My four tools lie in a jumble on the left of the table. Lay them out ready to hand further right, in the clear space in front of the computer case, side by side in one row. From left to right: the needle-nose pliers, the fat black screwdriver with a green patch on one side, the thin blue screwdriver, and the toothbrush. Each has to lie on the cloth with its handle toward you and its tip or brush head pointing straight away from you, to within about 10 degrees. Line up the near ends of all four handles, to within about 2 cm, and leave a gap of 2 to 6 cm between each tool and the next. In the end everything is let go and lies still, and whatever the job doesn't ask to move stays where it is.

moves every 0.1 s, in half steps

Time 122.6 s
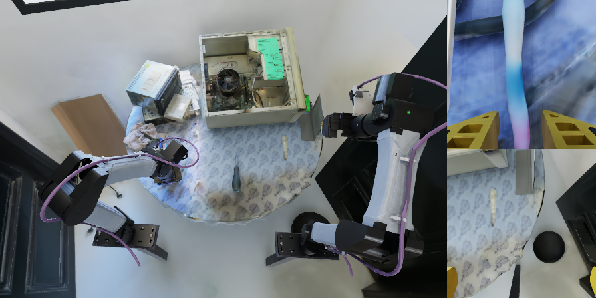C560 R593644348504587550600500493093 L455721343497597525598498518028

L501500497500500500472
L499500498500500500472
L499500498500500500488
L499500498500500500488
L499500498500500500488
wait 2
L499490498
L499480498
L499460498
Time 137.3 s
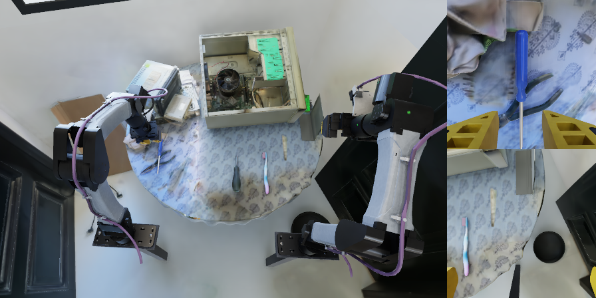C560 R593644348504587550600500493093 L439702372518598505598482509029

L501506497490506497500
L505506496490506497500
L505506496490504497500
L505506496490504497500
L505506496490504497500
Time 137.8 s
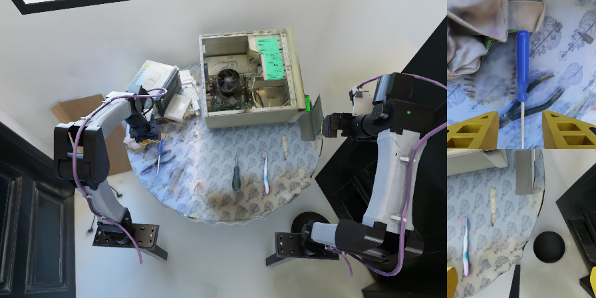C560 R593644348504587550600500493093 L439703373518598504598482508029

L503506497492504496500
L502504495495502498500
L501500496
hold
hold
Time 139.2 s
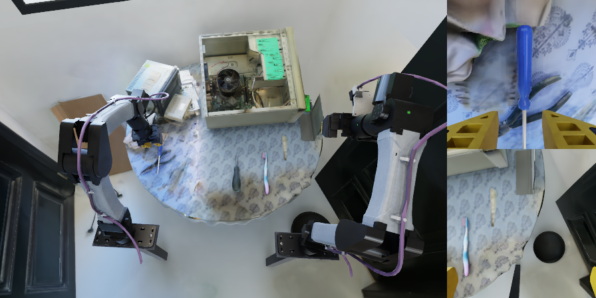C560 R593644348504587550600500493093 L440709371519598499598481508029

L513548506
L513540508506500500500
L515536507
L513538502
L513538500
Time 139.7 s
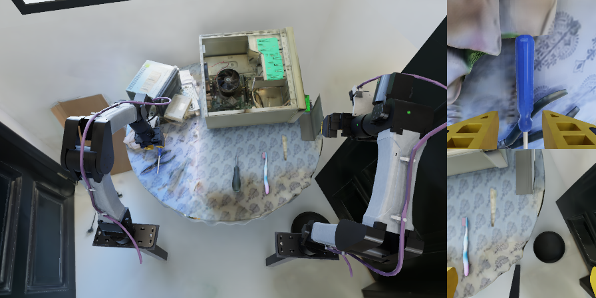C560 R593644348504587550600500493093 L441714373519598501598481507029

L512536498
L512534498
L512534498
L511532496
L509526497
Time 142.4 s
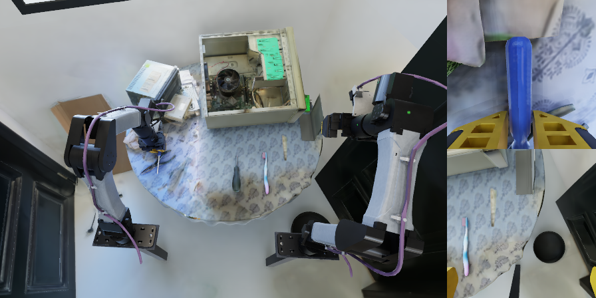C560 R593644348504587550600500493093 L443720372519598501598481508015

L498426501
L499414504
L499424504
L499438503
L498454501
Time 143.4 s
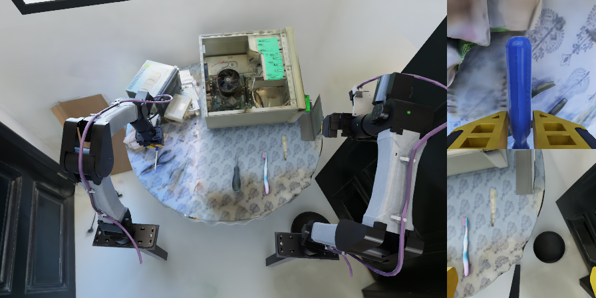C560 R593644348504587550600500493093 L443710372520598501598480507015

L499488503
hold
L499504498
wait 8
L513502495503516501490
L528502490505530502490
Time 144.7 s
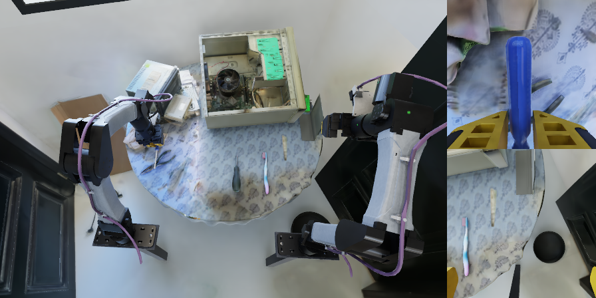C560 R593644348504587550600500493093 L443709372519598501598481505014

L543500484506544504490
L551500482508554504490
L550498480508556505490
L546496479510558505490
L546496479510558505490
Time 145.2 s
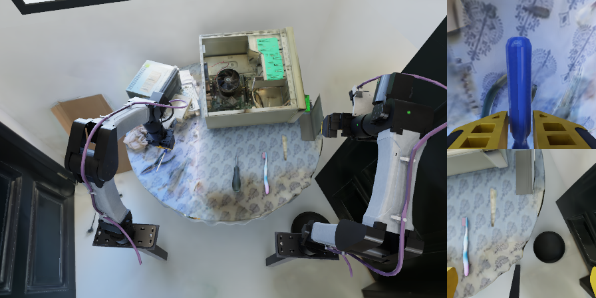C560 R593644348504587550600500493093 L454709368517598499595483474015

L546494479510558505490
L546494479510558505490
L546492479510558505490
L544490482510560505490
L545490484510560503490
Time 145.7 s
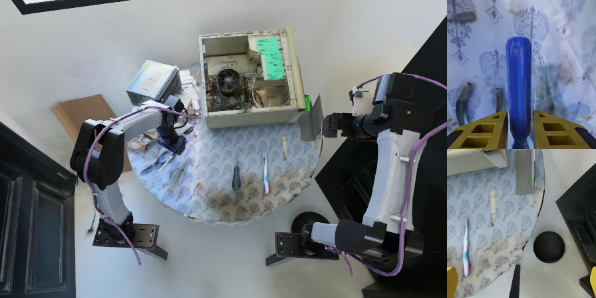C560 R593644348504587550600500493093 L464709364514599497581487442015

L545488484510560503490
L548488485510560503490
L546492481508560504490
L546494481506560506490
L546498479505558507490
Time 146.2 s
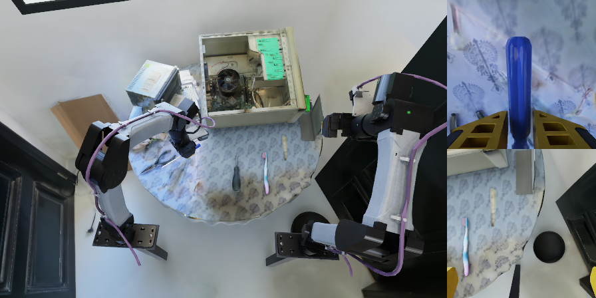C560 R593644348504587550600500493093 L474706360513599499555492417015

L546502479505558507490
L542508476501558508490
L540514475499560509490
L541514477500560511490
L542514476500560511490
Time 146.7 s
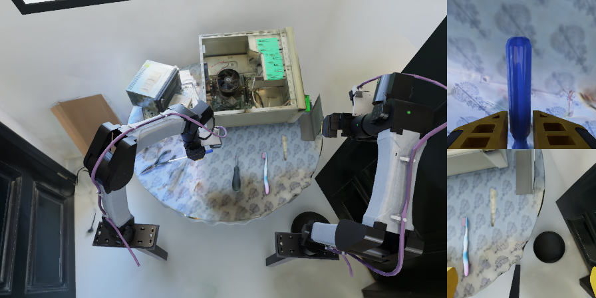C560 R593644348504587550600500493093 L485705357511599500523497403015

L544512475499560509490
L542514474499560509490
L540514475500560511490
L540516475500560511490
L542516474498560511490
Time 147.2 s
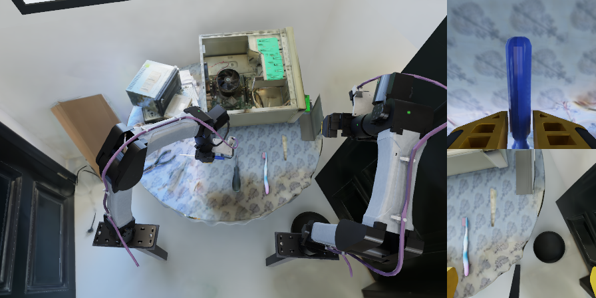C560 R593644348504587550600500493093 L495704353509600500488501401015

L539516473498560511490
L539516473498560511490
L537516474498560511490
L537516474498560511490
L537516472498560511490
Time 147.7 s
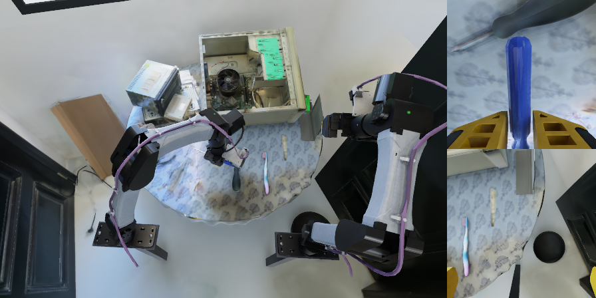C560 R593644348504587550600500493093 L505703350507600500455504411015

L537518472496562512490
L537518472496562512490
L537520472496562512490
L534520471497560514490
L533520469497562514490
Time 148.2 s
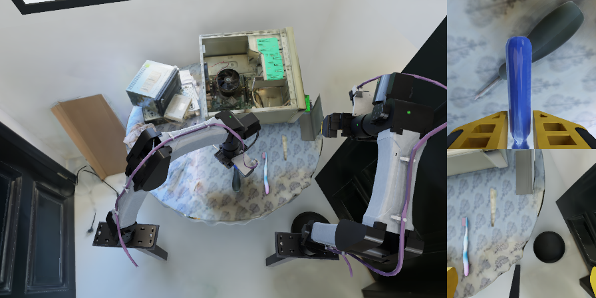C560 R593644348504587550600500493093 L515702346506600501426505432015

L533522469497562514490
L531526469495562515490
L530528470495560515490
L530532470495560515490
L527534469495562515490
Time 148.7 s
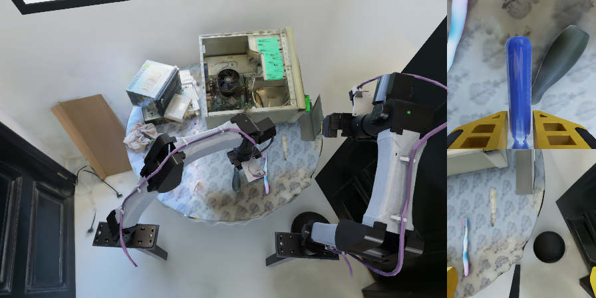C560 R593644348504587550600500493093 L525702343505600501408505462015

L529538468495562517490
L529544468495562517490
L523554468493558517490
L511562471493550517490
L502562476493542517490
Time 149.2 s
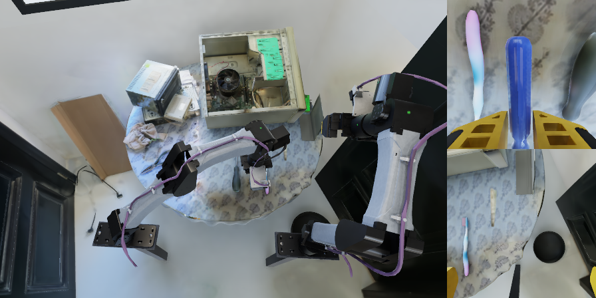C560 R593644348504587550600500493093 L534706340504600501400504494015

L493552481493530515490
L493546488494520513490
L489546487494512513490
L489548487494510513490
L489552487493508511490
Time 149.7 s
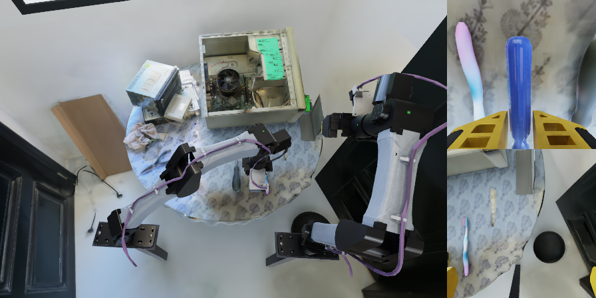C560 R593644348504587550600500493093 L535709339502600500400502502015

L490554489493508511490
L490558489495506510490
L490562489495506510490
L490560489495506510490
L495546491496506508490
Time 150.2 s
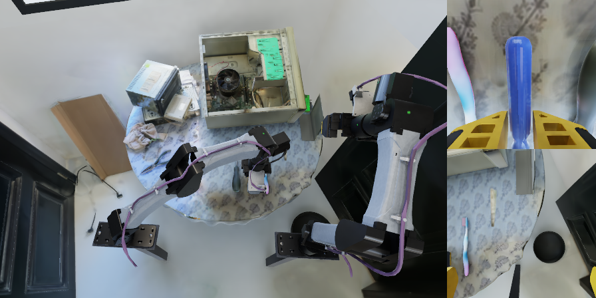C560 R593644348504587550600500493093 L534712339501600500400501503015

L495540491496506508490
L493540492496506508490
L492540490496506508490
L492540490496504508490
L493538492496504508490
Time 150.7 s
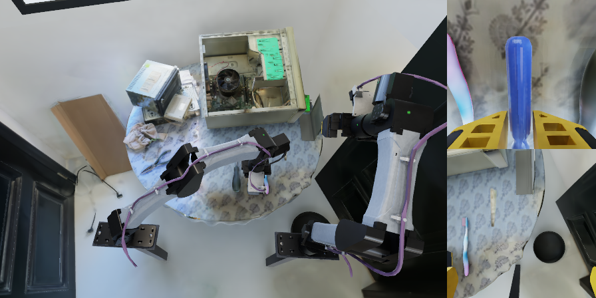C560 R593644348504587550600500493093 L534715338500600499400500504015

L494528494496502506490
L497516497
L497504499
hold
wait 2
L500498500500500500516
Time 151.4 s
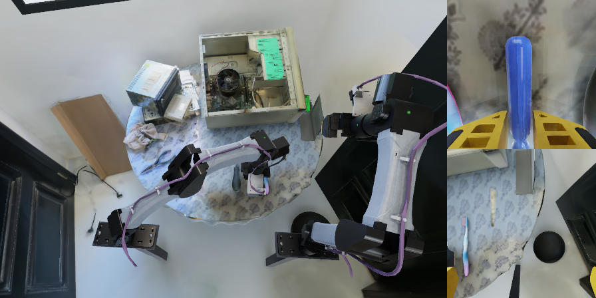C560 R593644348504587550600500493093 L533718338498600498400498505015

L500498500500500500516
L500498500500500500514
hold
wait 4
L498480501
L499462503
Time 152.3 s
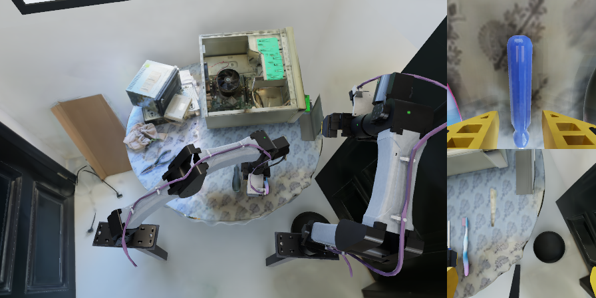C560 R593644348504587550600500493093 L534717338498600498400498505029

L497430503
L492408503
L453416504495484508500
L411434507491468516500
L379464506487456522539
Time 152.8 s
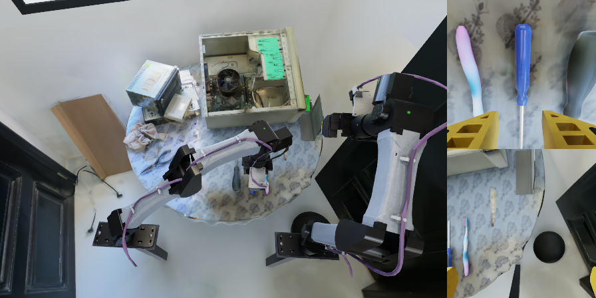C560 R593644348504587550600500493093 L531707339496600497400496501038

L382452519491446512539
L423442522500456500521
L443448525505456492500
L445464524505454492500
L449476517502460495500
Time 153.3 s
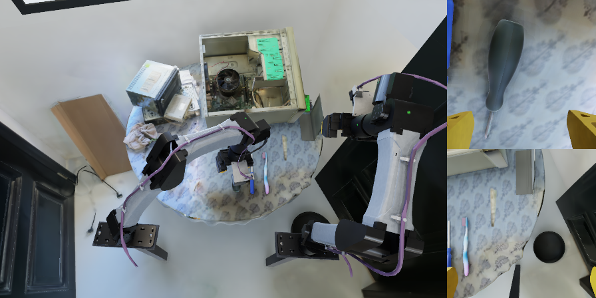C560 R593644348504587550600500493093 L512704341488599491404486476068

L447474524504456494500
L440472528506452494500
L447472519506460494500
L444470522507458495500
L441472526507454495500
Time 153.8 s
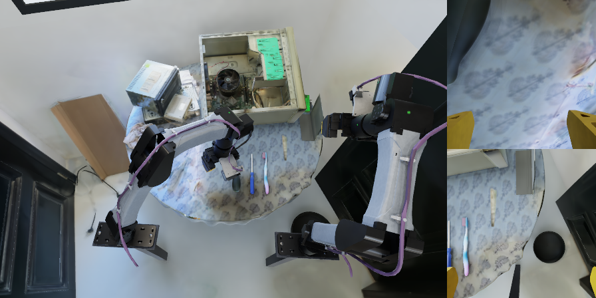C560 R593644348504587550600500493093 L500704344487598488413483454068

L448476521508460497500
L437476525508456497500
L433478526508454499500
L442478521508460499500
L436478528509458501500
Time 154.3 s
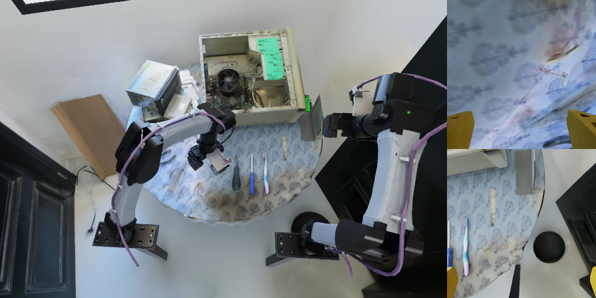C560 R593644348504587550600500493093 L488705348486598484427479435068

L432480529510456503500
L439480524510462503500
L432480529511458502500
L427480533512456504500
L437480527512462504500
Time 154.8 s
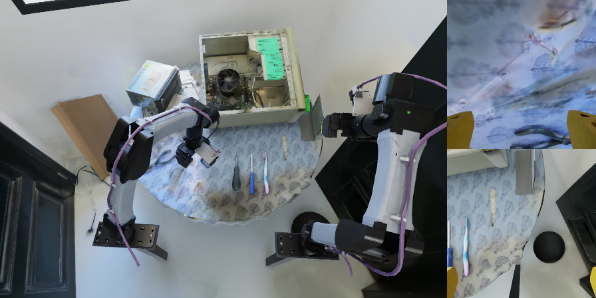C560 R593644348504587550600500493093 L475706352486597481446476419068

L431480532511460507500
L427482533512458509500
L436482528511464507500
L430482530512462509500
L435480526511466507500
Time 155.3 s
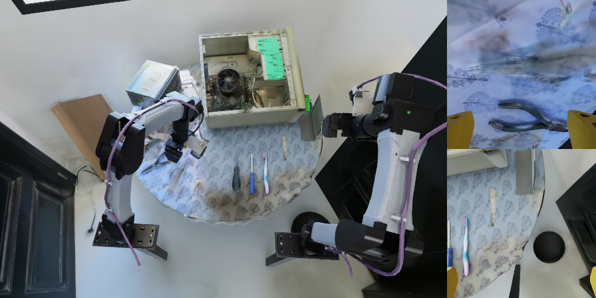C560 R593644348504587550600500493093 L463706358485597479466475410068

L441480524511466507500
L455480516510474505500
L462480514511478507500
L466480512508482505500
L466480512508482505500
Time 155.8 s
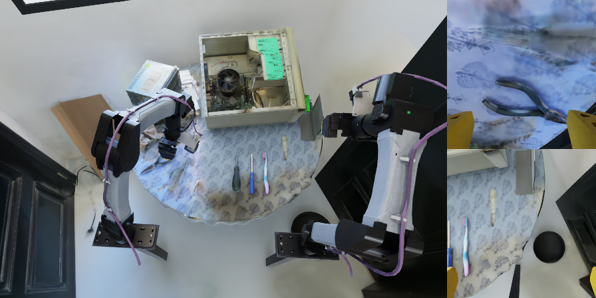C560 R593644348504587550600500493093 L457707361485596478478475406068

L464482513508482505500
L470482511508484505500
L474482510508486505500
L474482511508486505500
L472482512508484504500
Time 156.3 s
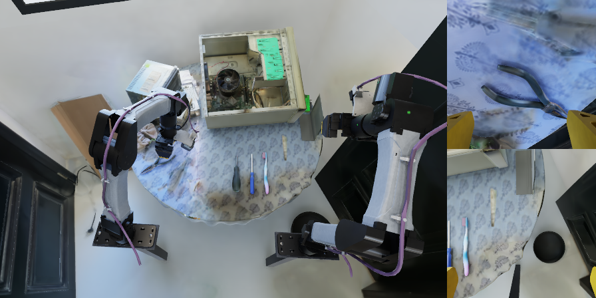C560 R593644348504587550600500493093 L453707363485596478485476404068

L474484511508486504500
L482484509512454509500
L488482507516424515500
L491482505520398520500
L491484505521384522500
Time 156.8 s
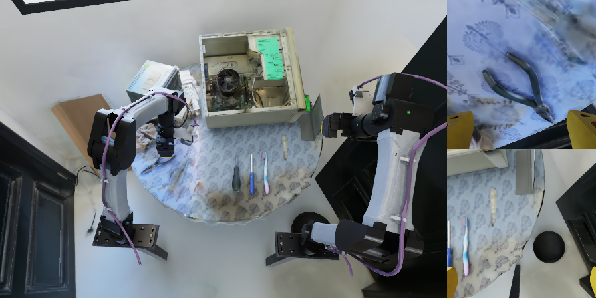C560 R593644348504587550600500493093 L452707364486596477518480404068

L491484505521376524500
L491484505521372524500
L491482505518406519500
L491484505513438512500
L491484505509466507500
